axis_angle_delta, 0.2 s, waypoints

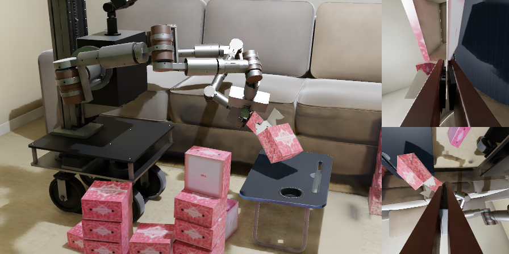R 570 -80 595, -24 71 -66, -97 -18 16, 0. L 562 235 437, 90 -16 -41, -38 15 -91, 3. Camera 944 -1739 1142, -32 88 -34, 94 34 0

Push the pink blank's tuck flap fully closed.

right position: -0.4 0.2 -0.5; rotation: -0.43 0.07 0.90 0.3
left position: 0.1 1.1 -0.7; rotation: 0.14 -0.16 0.98 3.0; gripper: 0.0
